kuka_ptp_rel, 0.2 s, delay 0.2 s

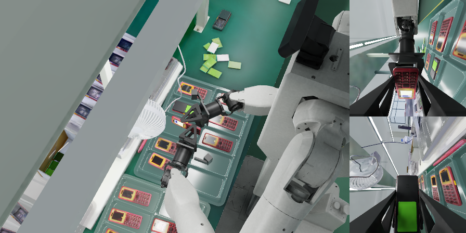R joints 22 -11 19 109 -87 -27 6, 417 42 153, 65 76 -3, 1 -4 -100, 49. L joints 16 55 -62 -99 -69 -36 -38, 369 56 152, 4 -100 3, 1 -3 -100, 49. Camera 136 723 1604, 20 -42 -89, -91 -42 0

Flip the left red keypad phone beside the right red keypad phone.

R: PTP_REL {A1 0.09, A2 0.26, A3 -0.33, A4 0.20, A5 0.76, A6 -0.42, A7 -0.21}
R: GRIP(30.3)
L: PTP_REL {A1 -0.18, A2 -0.33, A3 0.07, A4 0.17, A5 -0.10, A6 0.26, A7 -0.54}
L: GRIP(63.1)
